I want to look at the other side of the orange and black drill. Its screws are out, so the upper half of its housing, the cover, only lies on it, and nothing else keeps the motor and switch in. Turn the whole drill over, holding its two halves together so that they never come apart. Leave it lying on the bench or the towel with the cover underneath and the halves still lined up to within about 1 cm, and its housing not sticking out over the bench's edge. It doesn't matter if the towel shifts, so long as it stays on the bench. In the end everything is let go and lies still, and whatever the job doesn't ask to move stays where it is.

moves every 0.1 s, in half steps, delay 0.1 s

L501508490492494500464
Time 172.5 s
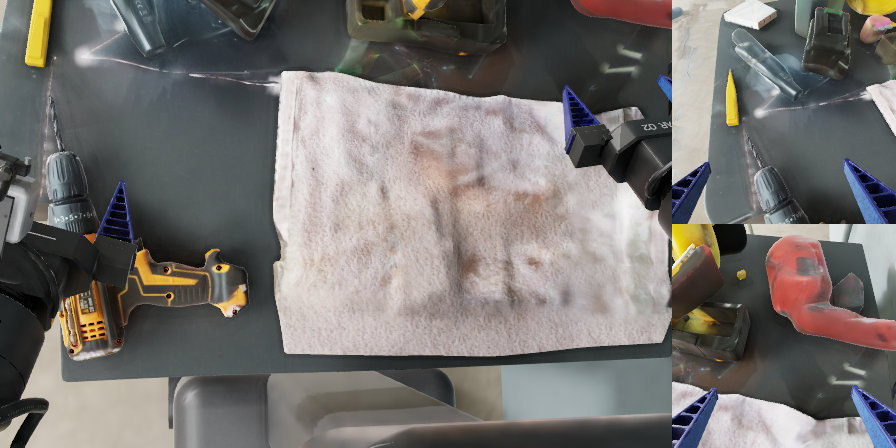C578 R601682302487561578599502515104e614635183 L470678277521556580597501474103e446599168

L499516479484486500464
L502520469475478500479
L501524465471474499500
L501522465473472499500
L501522465473472501500
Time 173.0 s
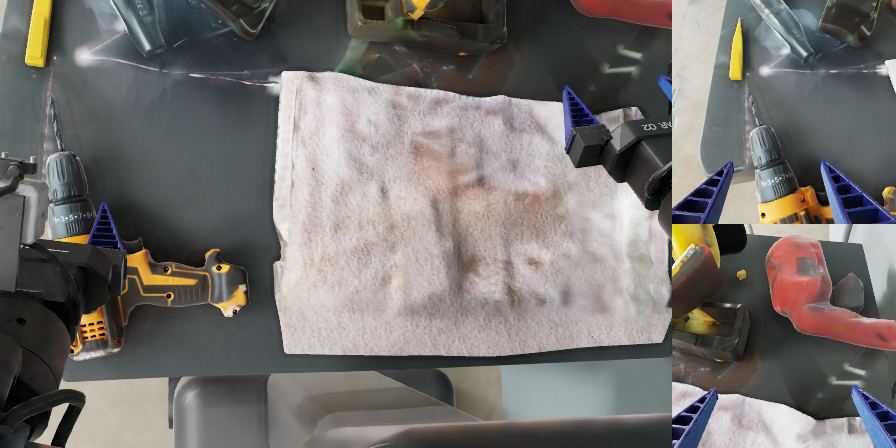C578 R601682302487561578599502515104e614635183 L469685268506574567600497494069e457607163

L505522466475472502500
L505524466474470504500
L505520472481476501500
L508510486487484501500
L502506492493492502500
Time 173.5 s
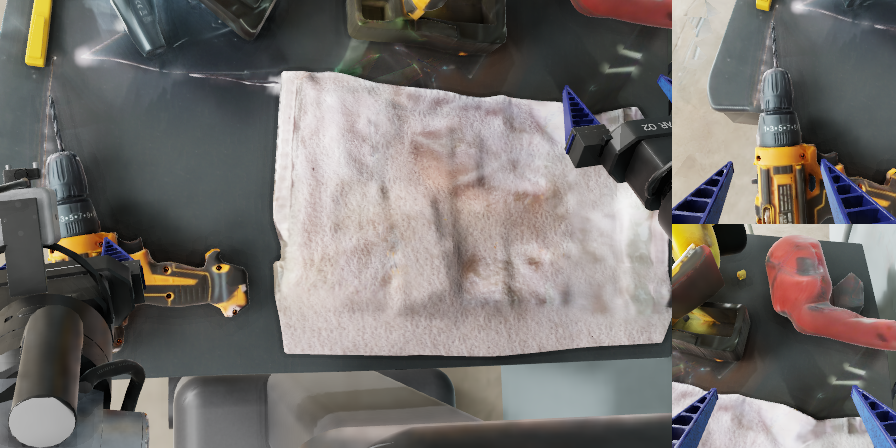C578 R601682302487561578599502515104e614635183 L469691259490587549598501518069e469617162

L505498503
hold
hold
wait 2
L498512508494500498500
L498522514486500496500
